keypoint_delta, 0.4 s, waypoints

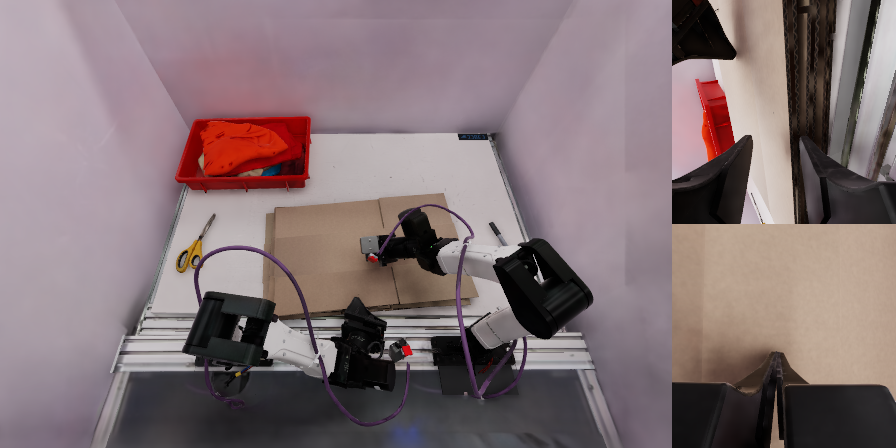R 76 811 390, -82 55 19, -9 -44 89, 0. L 38 804 220, 35 44 83, -1 89 -46, 41. Camera 855, -2 86 51, 100 2 0

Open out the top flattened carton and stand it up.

R502505495503504496503506496 L527492525530487493526495489
